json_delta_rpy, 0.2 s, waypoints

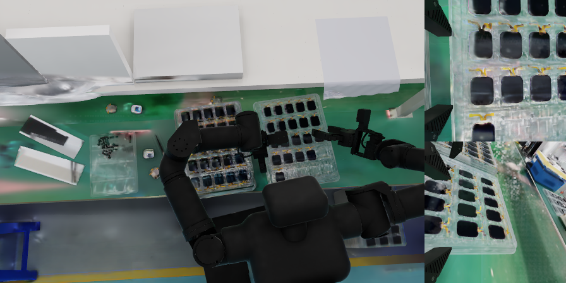R 366 -302 81, 57 53 -63, 12 -81 -57, 108. L 319 -60 29, -2 -18 -98, -99 11 0, 108. Camera 20 222 1492, 27 -6 -96, -22 -98 0

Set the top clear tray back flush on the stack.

{"right": {"position": {"x": -0.9, "y": 15.5, "z": 30.2}, "rotation": {"roll": 1.1, "pitch": -0.3, "yaw": 0.9}}, "left": {"position": {"x": 0.6, "y": -4.1, "z": 29.7}, "rotation": {"roll": -1.3, "pitch": -0.3, "yaw": -0.5}}}
